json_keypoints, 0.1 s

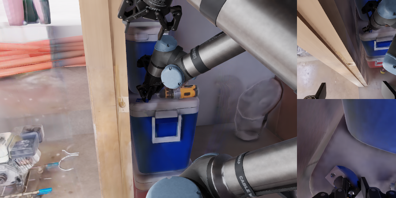R 642 14 13, 50 5 -87, 10 -100 0, 26. L 297 182 349, 62 4 -78, -27 -93 -26, 88. Camera -346 474 455, 84 -40 -38, -44 -90 -2
{"right": {"points": [582.6, 7.9, 116.7, 639.9, 36.7, 12.7, 644.4, -9.1, 12.6]}, "left": {"points": [222.5, 177.3, 443.3, 282.2, 131.7, 335.3, 311.5, 231.5, 363.0]}}

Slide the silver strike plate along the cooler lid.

{"right": {"points": [579.4, 14.8, 135.7, 636.8, 38.2, 30.5, 636.5, -7.4, 30.1]}, "left": {"points": [222.5, 177.2, 443.2, 282.2, 131.7, 335.3, 311.5, 231.4, 363.0]}}
